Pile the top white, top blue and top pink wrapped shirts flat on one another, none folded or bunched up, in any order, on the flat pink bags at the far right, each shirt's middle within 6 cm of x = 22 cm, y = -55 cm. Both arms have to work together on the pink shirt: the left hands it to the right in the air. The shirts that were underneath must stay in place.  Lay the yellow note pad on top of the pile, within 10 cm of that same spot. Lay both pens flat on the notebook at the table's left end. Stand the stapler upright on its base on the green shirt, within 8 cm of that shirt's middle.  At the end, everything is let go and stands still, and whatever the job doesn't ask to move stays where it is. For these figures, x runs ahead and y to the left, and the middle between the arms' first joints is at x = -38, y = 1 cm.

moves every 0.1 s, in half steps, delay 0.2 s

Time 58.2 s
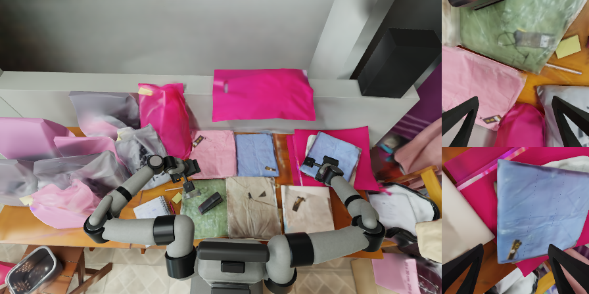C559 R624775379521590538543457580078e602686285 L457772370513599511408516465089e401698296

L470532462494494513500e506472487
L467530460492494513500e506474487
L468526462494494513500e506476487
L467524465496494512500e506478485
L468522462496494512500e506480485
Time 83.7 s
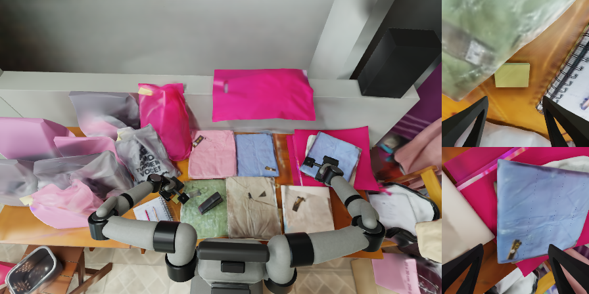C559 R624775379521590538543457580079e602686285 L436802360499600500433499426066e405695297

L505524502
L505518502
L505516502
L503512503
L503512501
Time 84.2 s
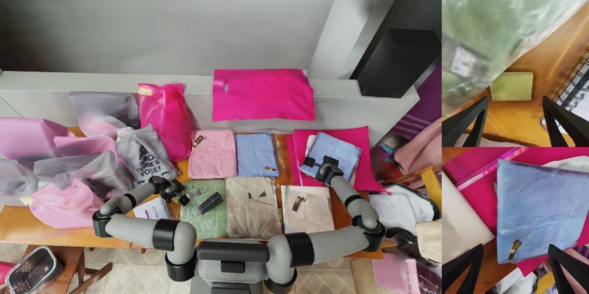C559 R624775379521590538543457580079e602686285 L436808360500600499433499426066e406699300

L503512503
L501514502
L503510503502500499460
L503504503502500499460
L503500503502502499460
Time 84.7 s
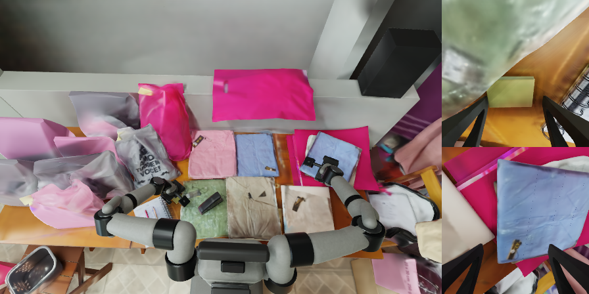C559 R624775379521590538543457580079e602686285 L436810360499600499433499426059e406700301

L503500503502502499460
L503500501502502499460
L503500501502500499460
hold
hold
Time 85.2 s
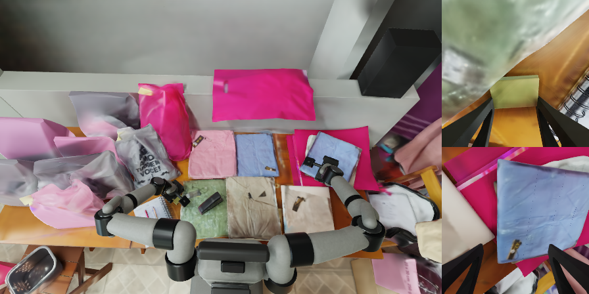C559 R624775379521590538543457580079e602686285 L436811360499600499433499426049e406700301

hold
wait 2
L489494499
L477488500
L483470500
L489454499
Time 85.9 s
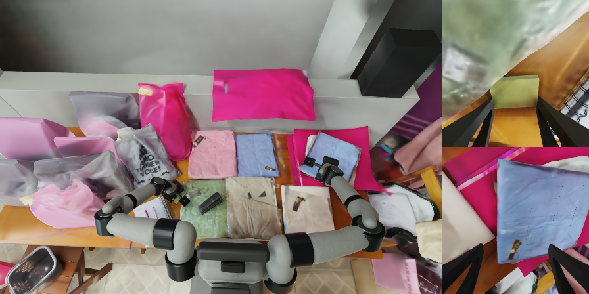C559 R624775379521590538543457580079e602686285 L435810360500600500433500426049e406699300

L498414505
L504388501
L505380502
L508388504
L538414500
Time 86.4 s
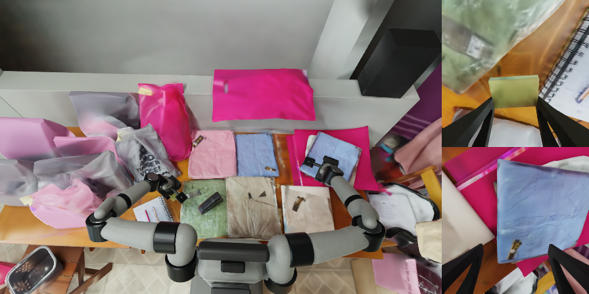C559 R624775379521590538543457580079e602686285 L434791360500600500433500426049e405691294

L560436496
L575466495
L576486495
L577498490497504499490
L549498489
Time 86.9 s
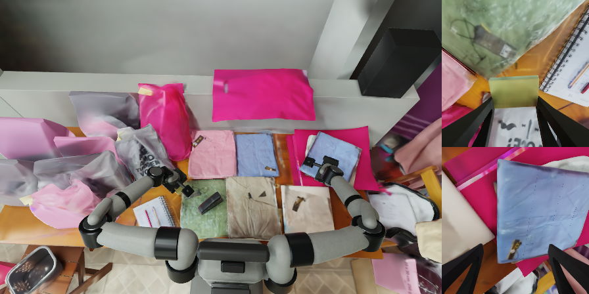C559 R624775379521590538543457580079e602686285 L446778361500600502433501425049e406685291

L551496493
L559498492
L581498489
L559496488
L552498491
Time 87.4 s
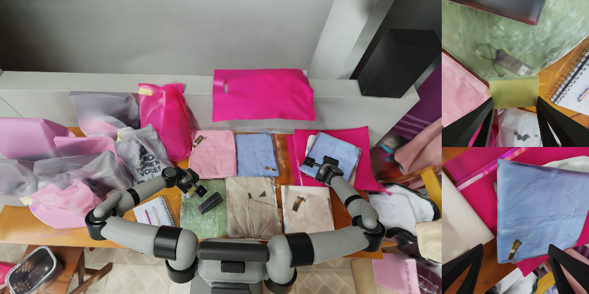C559 R624775379521590538543457580079e602686285 L463778360500600502433502426049e408687298

L558498491
L578498488
L559498486496506499490
L551500489
L560500490
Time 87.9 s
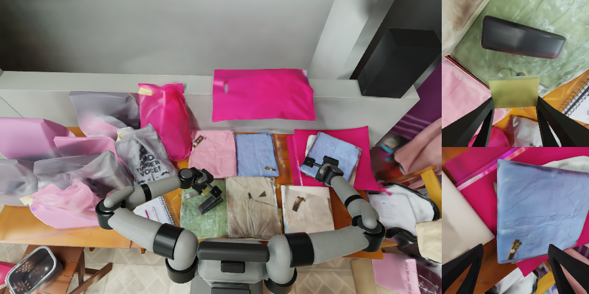C559 R624775379521590538543457580079e602686285 L478778359501600502432502427049e412691306

L578498488
L557498487
L553500488
L560500490
L578500488
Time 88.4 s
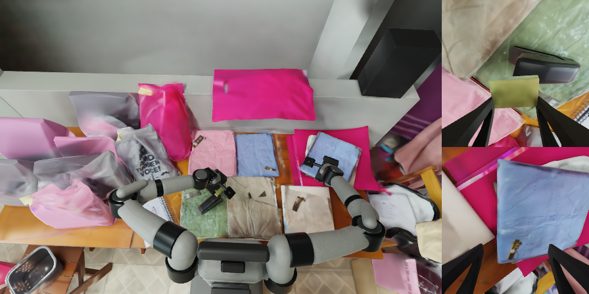C559 R624775379521590538543457580079e602686285 L490778358500600502433502426049e418695315

L553500488
L548502492
L557502493
L577500490
L557498489
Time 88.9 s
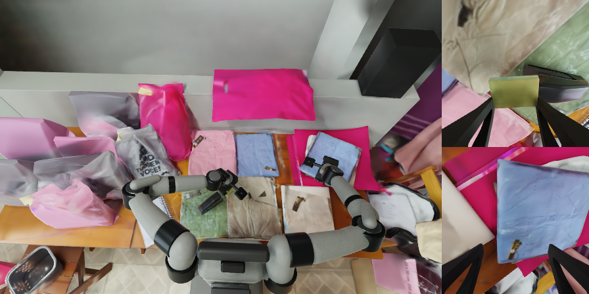C559 R624775379521590538543457580079e602686285 L505778357500600502433501426049e427699323

L552504493
L556510496
L567510492
L554532486
L533554491
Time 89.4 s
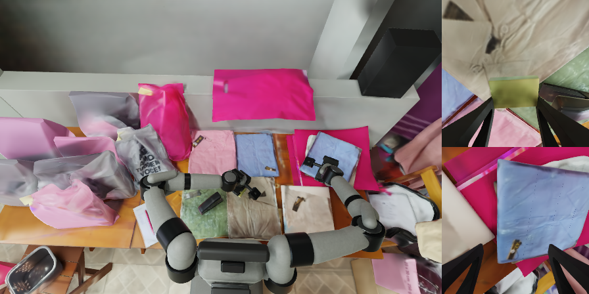C559 R624775379521590538543457580079e602686285 L519779356500600501433501426049e437703330

L512550492
L504542494
L504536499
L500540494
L499538490
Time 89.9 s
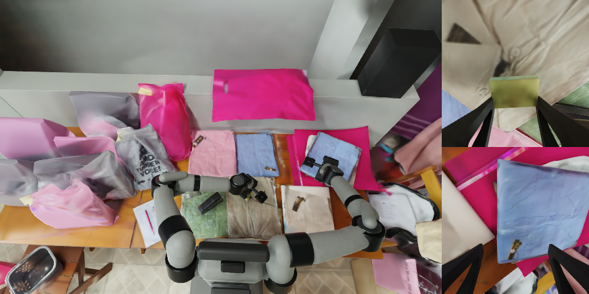C559 R624775379521590538543457580079e602686285 L525789356500600501432501426049e444710333

L502528495
L502520495
L502518493
L502518493
L502520493
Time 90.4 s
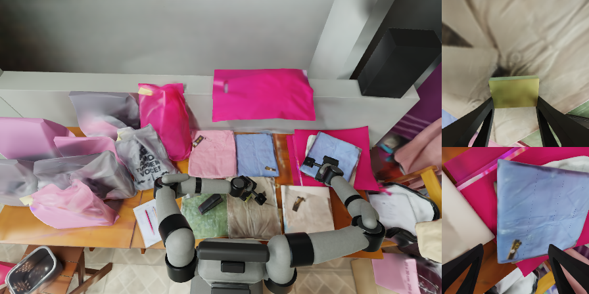C559 R624775379521590538543457580079e602686285 L525795356500600501433501426049e445714333

L502520493
L500516494
L500510494498506501516
L502506493498506501516
L500504494498502501515
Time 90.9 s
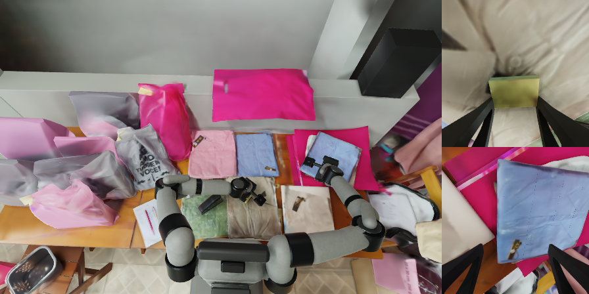C559 R624775379521590538543457580079e602686285 L525798356500600501432501426050e446716333

L501504496
L501502496
L500502494
L498504494
L499502496
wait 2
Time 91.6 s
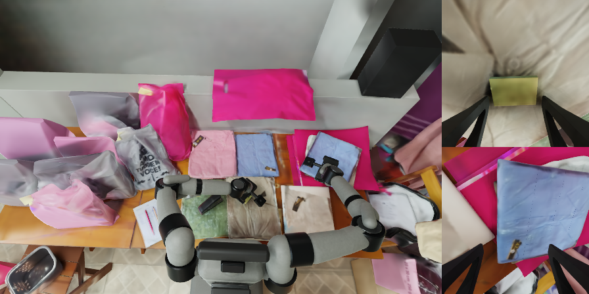C559 R624775379521590538543457580079e602686285 L525798355500600500432500427064e446715333

hold
L498456501
L497410503
L480402528504490499500
L454428556508478499500
L433472557505470502500
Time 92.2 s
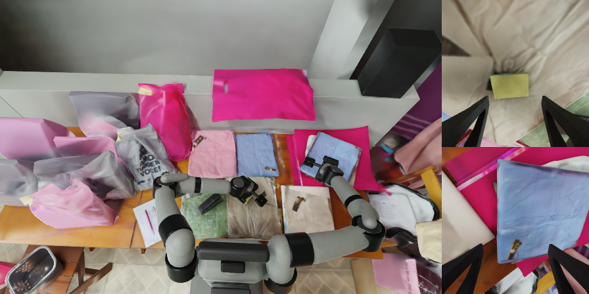C559 R624775379521590538543457580079e602686285 L526789354501600499431500428064e444712333

L432490555504470501500
L442490554506472498500
L463494534504482499500
L461498535502480499500
L454496545503476497500
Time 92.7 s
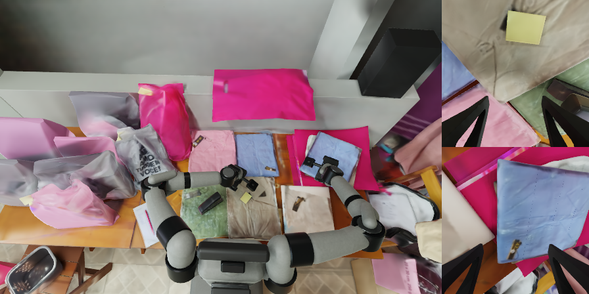C559 R624775379521590538543457580079e602686285 L512782367500600504447503415064e436706330

L442494558508470497500
L454500537504478501500
L460502533502480499500
L456502543503476497500
L440502554506472498500
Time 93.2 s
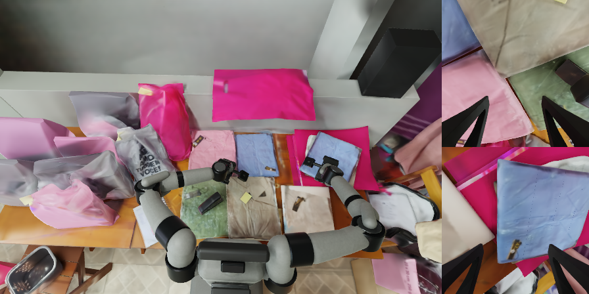C559 R624775379521590538543457580079e602686285 L502782375501600506461506408064e431706328

L454504533503480501500
L459508529504480499513
L454514537505476496513
L444518540504474499507
L450516528503480501500
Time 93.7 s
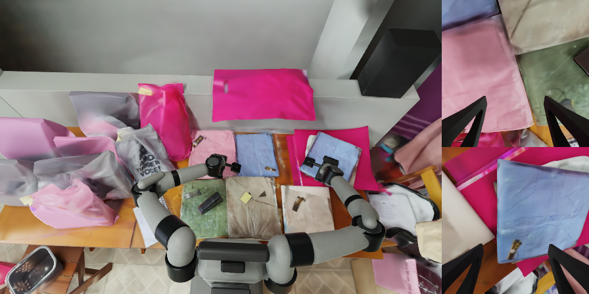C559 R624775379521590538543457580079e602686285 L493784384501600509477509403073e429708326

L465510522504484499513
L472508522504484499513
L469510521502484499508
L474510517502488499500
L480506515502490499500
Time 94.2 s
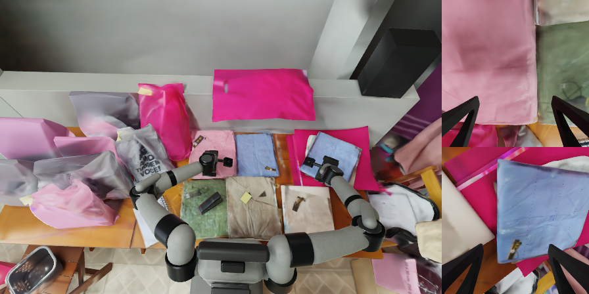C559 R624775379521590538543457580079e602686285 L483788391500599511493511401089e427711325

L479504513502490499500
L481502513502490499500
L483502512502492499500
L481502513502492499500
L482504510502492499500
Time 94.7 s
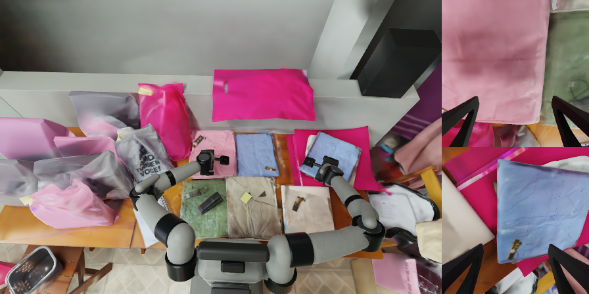C559 R624775379521590538543457580079e602686285 L479790394500599512498512401089e426713325

L486502509502494499500
L491500505
L494496506
L496496506
L496496506
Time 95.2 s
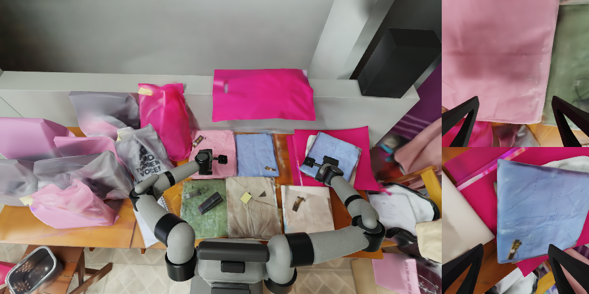C559 R624775379521590538543457580079e602686285 L478790395500599512500512401089e426714325

L496496506
L497496503
L496498501
hold
hold
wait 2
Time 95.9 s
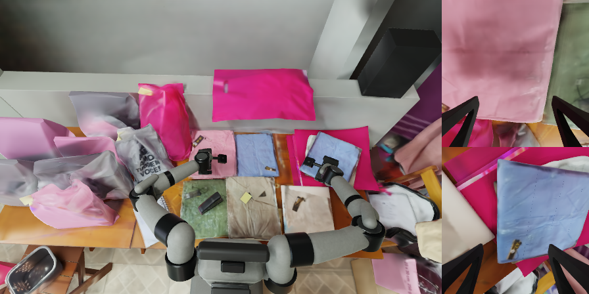C559 R624775379521590538543457580079e602686285 L477790395500599513501513401089e426714325

L493522498
L488542496
L487546492
L494540494
L498530501
L500524500
L506520498
